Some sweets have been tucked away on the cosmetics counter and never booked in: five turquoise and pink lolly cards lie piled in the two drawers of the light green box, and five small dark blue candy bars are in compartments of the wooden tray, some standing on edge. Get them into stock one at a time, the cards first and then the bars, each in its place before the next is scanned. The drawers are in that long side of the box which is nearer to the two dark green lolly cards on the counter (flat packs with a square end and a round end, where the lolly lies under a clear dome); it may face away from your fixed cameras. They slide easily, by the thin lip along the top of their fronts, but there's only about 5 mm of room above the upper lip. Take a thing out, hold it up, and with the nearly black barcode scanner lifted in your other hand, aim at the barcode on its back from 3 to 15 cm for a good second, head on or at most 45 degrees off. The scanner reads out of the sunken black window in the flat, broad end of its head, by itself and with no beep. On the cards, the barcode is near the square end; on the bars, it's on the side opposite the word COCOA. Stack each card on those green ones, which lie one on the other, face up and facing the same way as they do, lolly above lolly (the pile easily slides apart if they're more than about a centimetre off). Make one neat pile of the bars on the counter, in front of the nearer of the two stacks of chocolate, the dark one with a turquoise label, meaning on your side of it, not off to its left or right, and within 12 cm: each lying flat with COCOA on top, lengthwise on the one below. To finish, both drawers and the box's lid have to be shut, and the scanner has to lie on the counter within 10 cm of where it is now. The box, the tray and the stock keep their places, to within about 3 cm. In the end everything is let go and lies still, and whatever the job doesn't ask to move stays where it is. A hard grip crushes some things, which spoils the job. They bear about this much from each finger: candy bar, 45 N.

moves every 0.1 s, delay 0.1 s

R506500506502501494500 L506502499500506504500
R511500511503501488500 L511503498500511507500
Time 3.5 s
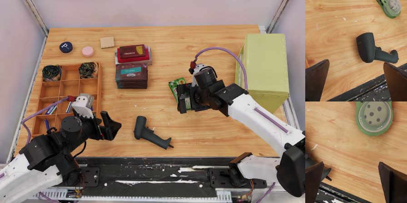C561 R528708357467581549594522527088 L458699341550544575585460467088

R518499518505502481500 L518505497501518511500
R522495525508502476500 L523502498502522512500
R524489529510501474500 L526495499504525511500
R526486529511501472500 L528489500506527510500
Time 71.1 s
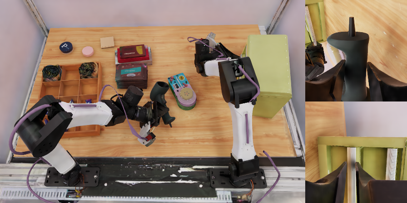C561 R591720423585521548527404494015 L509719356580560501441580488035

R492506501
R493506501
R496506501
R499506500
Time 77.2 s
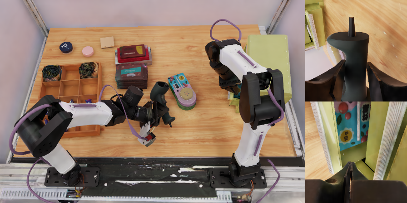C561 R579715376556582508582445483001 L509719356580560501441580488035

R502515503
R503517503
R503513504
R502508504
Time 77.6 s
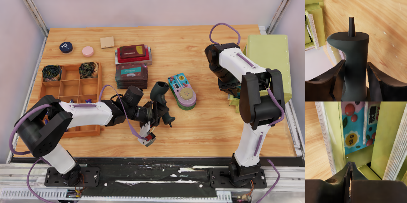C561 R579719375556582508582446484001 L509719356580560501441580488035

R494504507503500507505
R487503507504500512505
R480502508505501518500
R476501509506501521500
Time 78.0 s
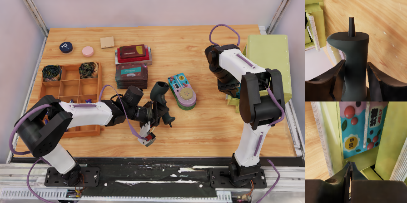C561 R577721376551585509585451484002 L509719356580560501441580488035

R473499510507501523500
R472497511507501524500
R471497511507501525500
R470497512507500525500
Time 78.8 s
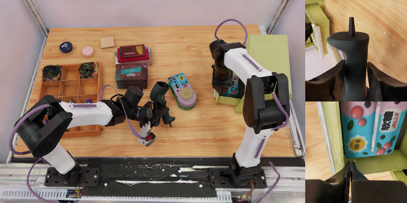C561 R562721379517597515597486481002 L509719356580560501441580488035

R479496509504502507500
R484496509504502506500
R485496509504501506500
R487496509504501506500
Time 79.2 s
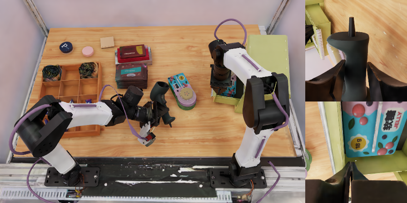C561 R561721379516598515597487480002 L509719356580560501441580488035

R491485509504501506500
R495474508504501505500
R494465509504498505500
R494460509503495505500
R492469511501487504500
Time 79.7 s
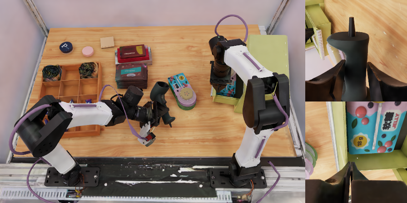C561 R559715382512598518598491480002 L509719356580560501441580488035

R491479513499480503500
R495489514496474501540
R498496515494471500540
R503500514492469499540
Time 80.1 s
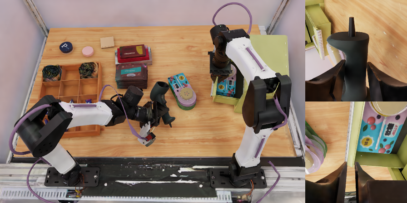C561 R557708387505597522600495498040 L509719356580560501441580488035

R507498513492468499540
R511495512493468499540
R514494511494468499528
R517496509494469499508
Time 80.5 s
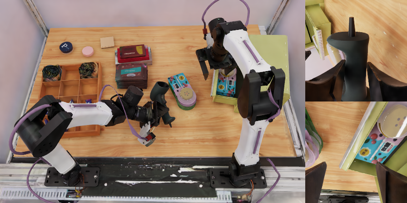C561 R557707392500598519596494527085 L509719356580560501441580488035

R516498507494469499500
R515500507495468500500
R513501506495468501500
R513502506496468501500
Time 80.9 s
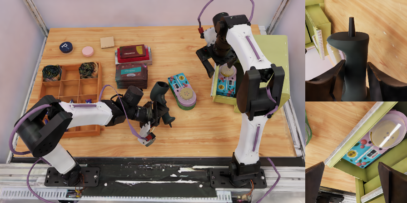C561 R561705395496599516585495552087 L509719356580560501441580488035

R513503506497468502500
R513504506497468502500
R514505506497468502500
R515506506497468502500
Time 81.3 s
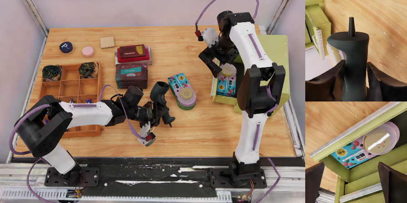C561 R565705397491599514567496574087 L509719356580560501441580488035

R515508505497468502500
R512507502497476502500
R511506502498478503500
R510506501498481503500
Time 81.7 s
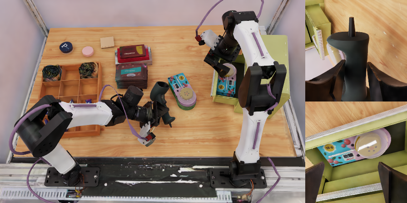C561 R569706398488599510548497588087 L509719356580560501441580488035

R510506502498480503500
R509506501498485503500
R508507501497485503500
R509508501497484504500
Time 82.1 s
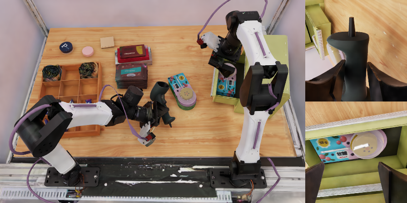C561 R571706399485598509535496594087 L509719356580560501441580488035

R509508501497484504500
R507507500497488503500
R505505498497492503500
R502504498498495503500
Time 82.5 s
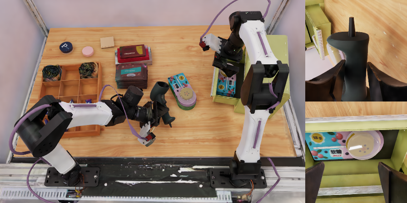C561 R573707401483598507524497597087 L509719356580560501441580488035

R501504498498497503500
R501504498497498503500
R502504497497499502500
R502504498497499502500
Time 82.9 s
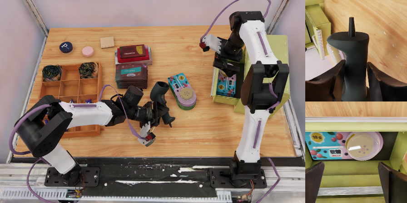C561 R573708401482598507521497598087 L509719356580560501441580488035

R502503498
hold
hold
hold
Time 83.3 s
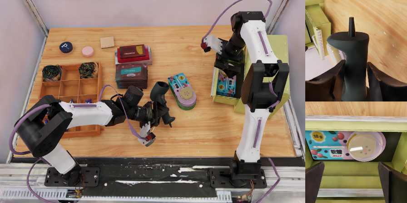C561 R574709400481598504521500598087 L509719356580560501441580488035

hold
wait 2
R501500505500500496500
R502500509499501492500
R504500512498501488500
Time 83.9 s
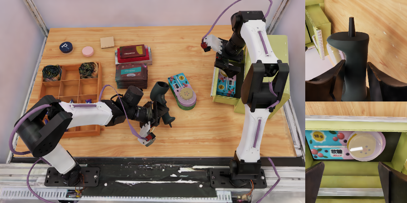C561 R574708401481598505521499598087 L509719356580560501441580488035

R507502511497501485500
R506503508495502483500
R507501506495502483500
R507500502496503486500
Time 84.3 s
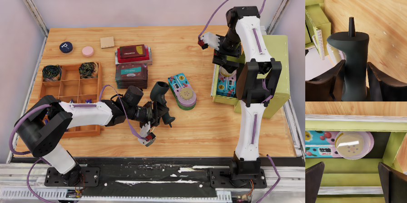C561 R575708407492600504520498598087 L509719356580560501441580488035

R507500497496502490500
R506499493497502493500
R504497495498502494500
R503498497499502495500
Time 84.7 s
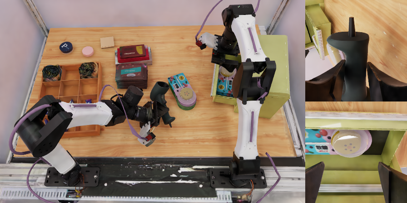C561 R576708407497600501521499598087 L509719356580560501441580488035

R503498498500502496500
R501508499500501497500
R500516499
R500520500
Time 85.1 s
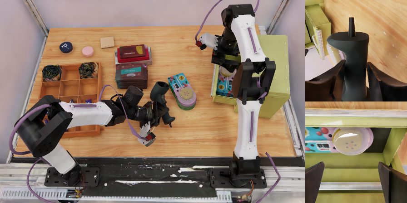C561 R576711405500600497522503598087 L509719356580560501441580488035

R500514504503500499500
R499503509506500500500
R499500508507500500500
R499499507506500500500
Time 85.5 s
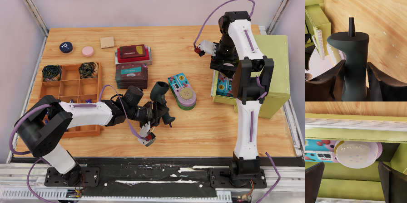C561 R576717405500600495522504597087 L509719356580560501441580488035

R499501505505500500500
R499498506506500500500
R499499505506500500500
R499497505506500500500
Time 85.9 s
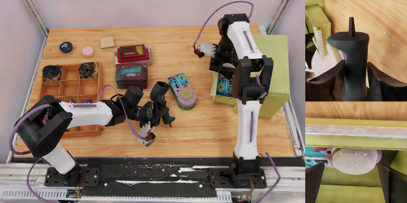C561 R577720404501600495522505597087 L509719356580560501441580488035

R499493505506500500500
R498492505506500501500
R498492505506500501500
R498492505505500501500
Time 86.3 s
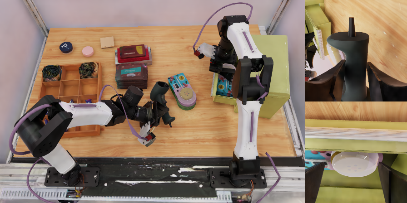C561 R577721405502600495522504597087 L509719356580560501441580488035

R498492505505499501500
R498492505505499501500
R498492504504499501500
R498493503503499501500
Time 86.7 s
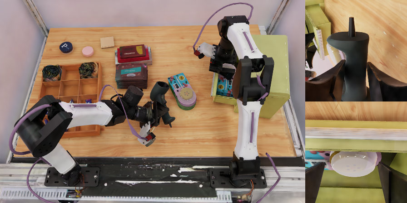C561 R577720406502600499522501597087 L509719356580560501441580488035

R499495501
hold
hold
hold
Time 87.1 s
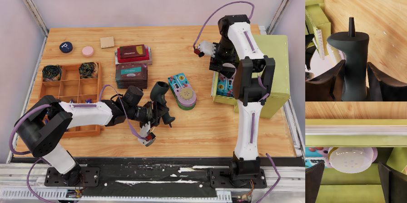C561 R577719406502600501522499597087 L509719356580560501441580488035

R499500499499500500462
R499500499499500500462
R500500499499500500473
R499500500500500500488
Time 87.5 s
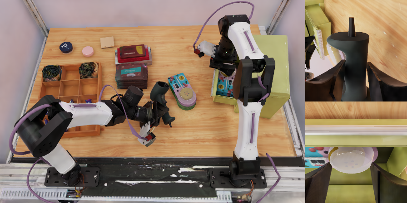C561 R577719406502600501522499597062 L509719356580560501441580488035

R499500501500500500489
R500500501500500500489
R503498500
R507495499
R506483498501500500490
R506471498502500500490
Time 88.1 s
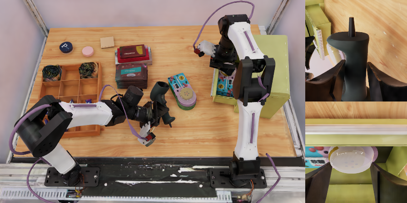C561 R577718406501600501522499598062 L509719356580560501441580488035

R502459498505500500490
R499453497506500500490
R485463491504507503490
R472474486502513506490
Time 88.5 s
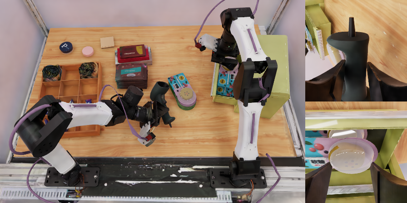C561 R576706408501600508522492597062 L509719356580560501441580488035

R473488485499513506490
R468498482497518508490
R469503480496522509490
R469503477495527510490
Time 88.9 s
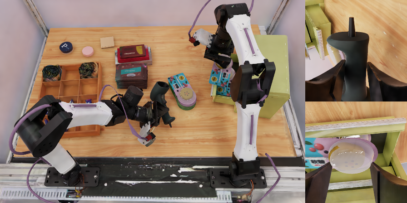C561 R566704404496600508534494594062 L509719356580560501441580488035

R467502474494529510490
R469498477495530510490
R473496478495531509490
R478494480494531509490
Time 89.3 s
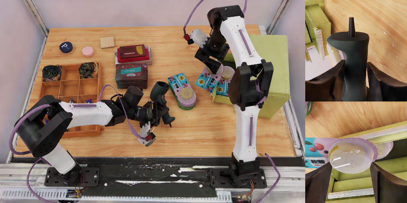C561 R557703397489599503555503584062 L509719356580560501441580488035

R481493481494531508490
R482493482492531508490
R483494480491531507490
R483495480489530508490
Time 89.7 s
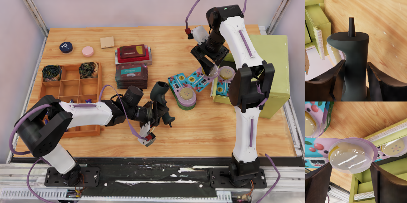C561 R551701393483598503575511566062 L509719356580560501441580488035

R483495480489530508490
R484496481488529508490
R484497481488529508490
R484497483487529508490
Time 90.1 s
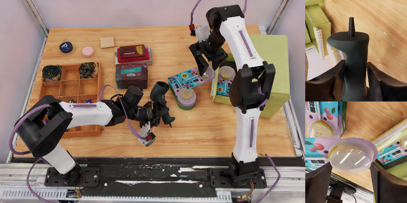C561 R546699389477597501587521544062 L509719356580560501441580488035

R484498483487529508490
R485497486487529507490
R486497486486530507490
R486495489487530507490
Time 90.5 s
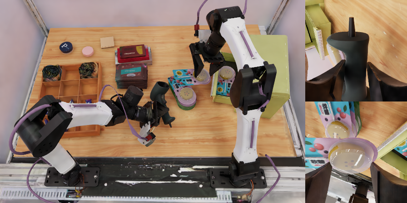C561 R541698386471596497594529519062 L509719356580560501441580488035

R487496489487529507490
R490496492490522506490
R492496495492520506490
R493497497492520505490
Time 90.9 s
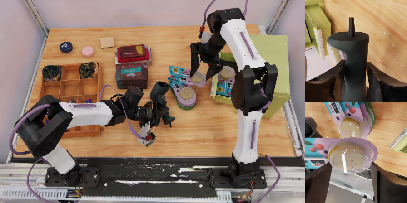C561 R536697383465594494594535497062 L509719356580560501441580488035

R494498497492520505490
R494497498492521505490
R494496498491521505490
R496497500493518505490
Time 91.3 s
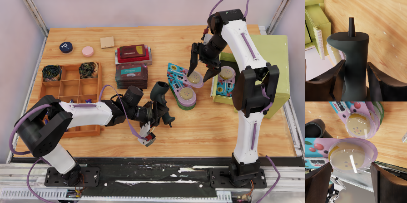C561 R534695381461592492591537479062 L509719356580560501441580488035

R498499501495513504490
R501501502497509503490
R502501502499506502490
R502501502499505501490
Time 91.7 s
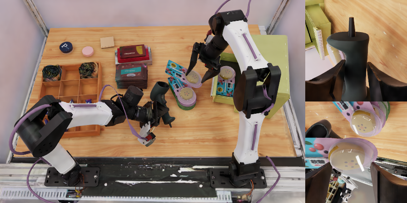C561 R533695381459591492588538471062 L509719356580560501441580488035

R503502502499504501490
R502501502500503501490
R502501502
hold
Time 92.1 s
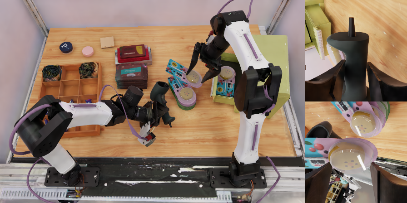C561 R533695382458590493587538468062 L509719356580560501441580488035

hold
hold
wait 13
R500501499498506497490
R500502499497512494490
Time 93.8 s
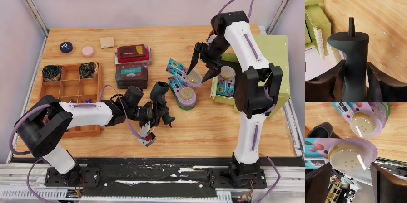C561 R533695382457590494586538467062 L509719356580560501441580488035

R500504499496518490490
R502506501496523487490
R501509502496526485490
R499512502496527484490
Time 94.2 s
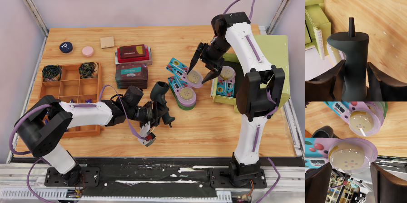C561 R533695381463593497582531451062 L509719356580560501441580488035

R500515502496528484490
R500516503497528484490
R501519504497529483490
R502520504497529483490
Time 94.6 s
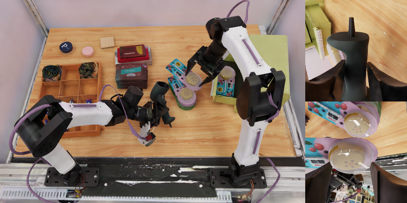C561 R532697380474597500571518432062 L509719356580560501441580488035

R500522503497529482490
R499524501497529482490
R494526497497528483490
R491527494498527483490
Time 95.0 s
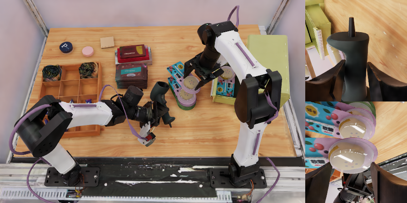C561 R530703379488599499554506416062 L509719356580560501441580488035

R494528497499521487490
R498528501501515490490
R504521506502510492490
R506514507503506493490
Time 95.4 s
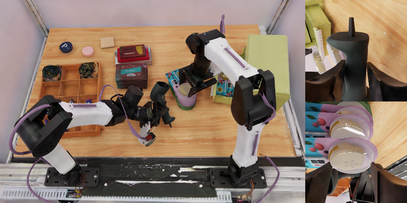C561 R527710376495600497541499409062 L509719356580560501441580488035

R506508508503504494490
R506507505502503495490
R506512503501502495490
R506518503501502495490
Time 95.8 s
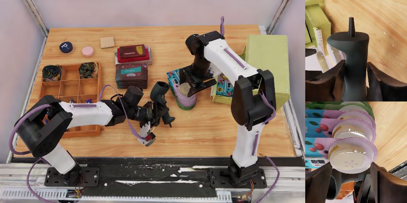C561 R527711378496600499539501408062 L509719356580560501441580488035

R505516502501501495490
R504512502501501496490
R503507503501501496490
R503506502501501497490
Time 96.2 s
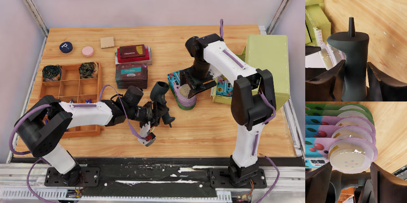C561 R527713378497600499538501408062 L509719356580560501441580488035

R504506501500500496490
R503506501500500497490
R503505500500500497527
R502505500499500498527
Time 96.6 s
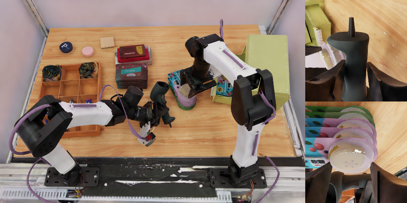C561 R528714379498600500538501408064 L509719356580560501441580488035

R501504499499500498523
R500503499
R500503499
R500503499
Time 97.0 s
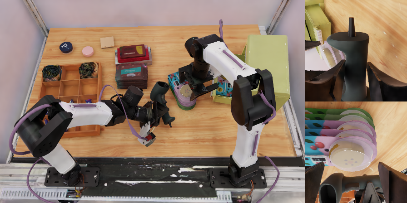C561 R528714379500600501538501408087 L509719356580560501441580488035

R500503499
R500491499
R501478499
R503474503499492500500
R506473504500484499500
R511483503498477498500
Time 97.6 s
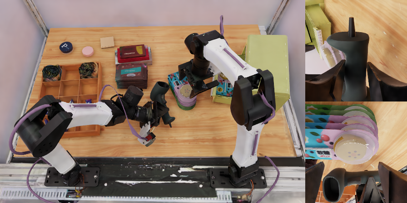C561 R527708381499600503542504409087 L509719356580560501441580488035

R515492501497472497500
R518496502497469497500
R520496505498468498500
R520495507499468498500
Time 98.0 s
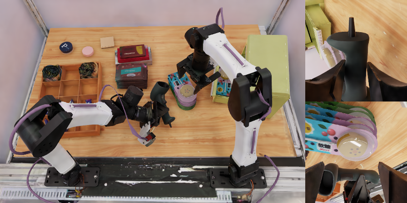C561 R530707381500600501563501422087 L509719356580560501441580488035

R520494508499467498500
R520494508499467498500
R520494508499467498500
R521494508499467498500
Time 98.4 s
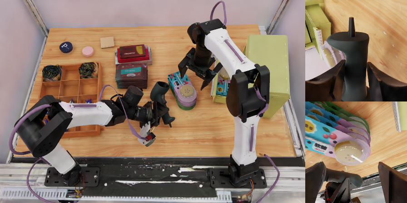C561 R534706384501600501582500443087 L509719356580560501441580488035

R521493508499467499500
R522493509499467499500
R523494509499467499500
R524494510500467499500
